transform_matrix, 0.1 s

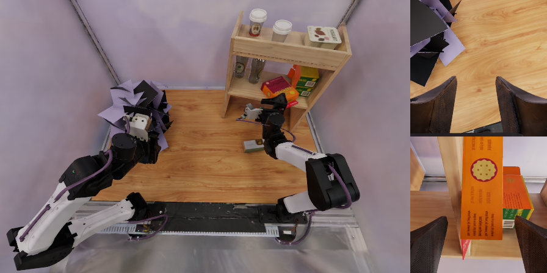R 437 -296 234, 98 -17 -2, 2 1 100, 82. L 180 212 294, 83 -23 -52, -26 -97 1, 47. Camera -114 13 855, 51 2 -86, 2 -100 -1
right matrix: 0.171 0.022 0.985 0.437 0.985 0.008 -0.171 -0.296 -0.011 1.000 -0.021 0.234; gripper: 0.082
left matrix: 0.501 -0.261 0.825 0.180 -0.123 -0.965 -0.231 0.212 0.857 0.014 -0.516 0.294; gripper: 0.047

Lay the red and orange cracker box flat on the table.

right matrix: 0.170 0.016 0.985 0.438 0.985 0.011 -0.170 -0.296 -0.014 1.000 -0.014 0.235
left matrix: 0.502 -0.262 0.824 0.180 -0.125 -0.965 -0.230 0.212 0.856 0.012 -0.517 0.294
